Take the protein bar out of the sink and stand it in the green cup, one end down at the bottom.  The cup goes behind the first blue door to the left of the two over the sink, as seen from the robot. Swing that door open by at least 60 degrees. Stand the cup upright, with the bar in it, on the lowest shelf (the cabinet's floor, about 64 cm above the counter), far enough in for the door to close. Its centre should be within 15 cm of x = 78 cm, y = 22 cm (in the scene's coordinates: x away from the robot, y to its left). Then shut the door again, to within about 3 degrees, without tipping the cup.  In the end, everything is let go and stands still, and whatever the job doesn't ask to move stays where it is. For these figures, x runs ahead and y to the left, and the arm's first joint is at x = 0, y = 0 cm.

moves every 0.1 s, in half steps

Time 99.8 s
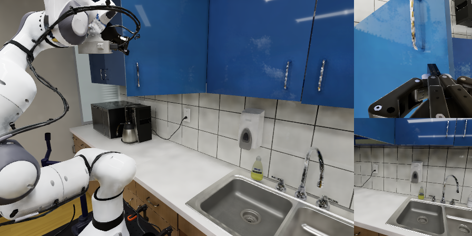C513 R448482458532542585407499536000e403552337

R559492560501494497500
R537492566
R519492570
R503492571
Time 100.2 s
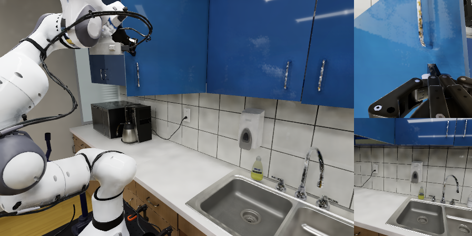C513 R453482466530542585406499534000e405548338

R490490569
R482490571
R480490575
R476490589
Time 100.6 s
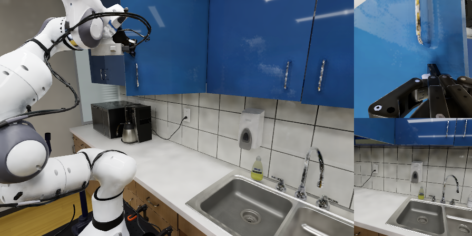C513 R450482473531542585406501533000e405543340

R474492601
R476492600
R480492607
R484490610
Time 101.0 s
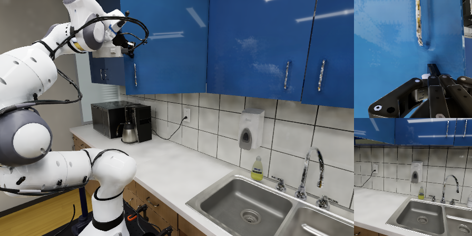C513 R446483486530542585405502533000e405537345

R487486608
R492484612
R494482615
R496482614502504503500
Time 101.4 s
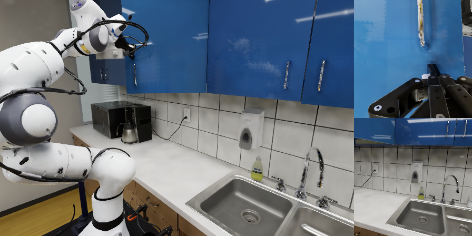C513 R444483499530542585406502533000e405530352

R500482617502504503500
R503482619502504503500
R506482615
R511482617
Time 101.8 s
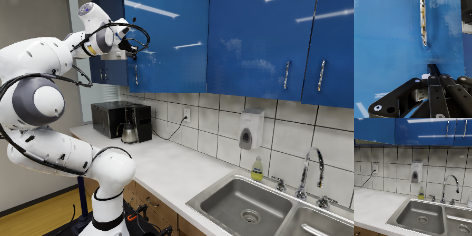C513 R444483513531543585406501533000e406522361

R515482619
R516482616
R521482618504504502500
R524482618503506501500
